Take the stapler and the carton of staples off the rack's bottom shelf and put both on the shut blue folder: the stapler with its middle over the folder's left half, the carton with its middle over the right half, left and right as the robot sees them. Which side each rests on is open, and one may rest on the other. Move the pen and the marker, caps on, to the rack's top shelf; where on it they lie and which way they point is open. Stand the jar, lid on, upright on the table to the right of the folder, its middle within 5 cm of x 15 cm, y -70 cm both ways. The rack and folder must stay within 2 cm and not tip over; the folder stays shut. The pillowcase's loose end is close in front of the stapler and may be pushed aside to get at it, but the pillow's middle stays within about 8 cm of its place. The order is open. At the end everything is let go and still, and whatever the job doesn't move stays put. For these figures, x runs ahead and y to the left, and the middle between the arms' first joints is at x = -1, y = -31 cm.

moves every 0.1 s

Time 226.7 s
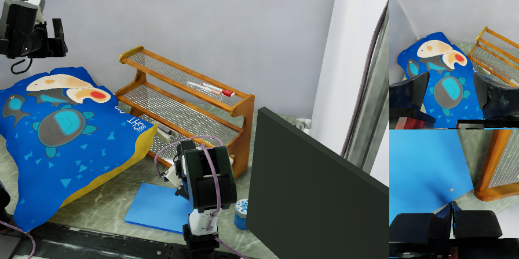C538 R510759484511593534557465575000 L399648535509528596600496492088

hold
R501501498
R502501498
R504501498499499500500
R506501497499498500500
R507500496
R506500495498498499500
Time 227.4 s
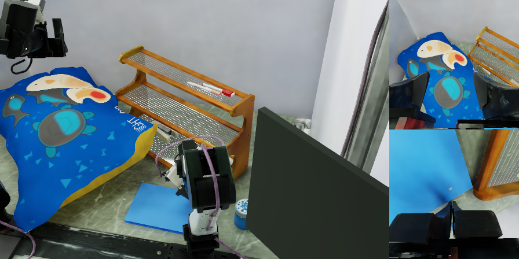C538 R511759484512593534557465575000 L399648535509528596600496492088

R505496492497498499500
R503493489495498500500
R503485489495498500500
R503480490496498500500
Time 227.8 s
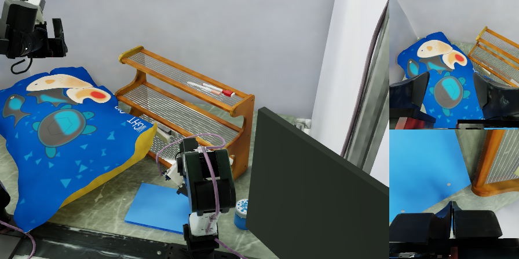C538 R511756484511593534556466575000 L399648535509528596600496492088

R503477490496498500500
R504478488495499499500
R501481486494503500514
R499484484494508502513
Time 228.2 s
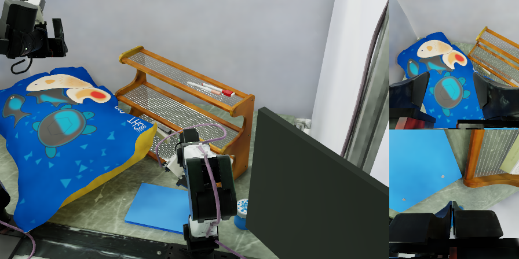C538 R511748485511593534557466575007 L399648535509528596600496492088

R493490480494515504527
R488494478495521506515
R482497476494525506525
R481499475494527506515
